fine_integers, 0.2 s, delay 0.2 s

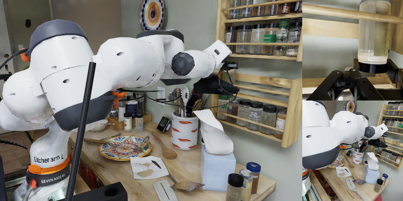R 657 -203 442, 98 20 -10, -21 98 -8, 48. Camera -130 -726 542, 58 77 -26, 80 -60 0
65731,-20311,44190,-2330,16558,914,4779

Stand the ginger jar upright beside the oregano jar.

63187,-19527,45902,-2414,13262,945,764
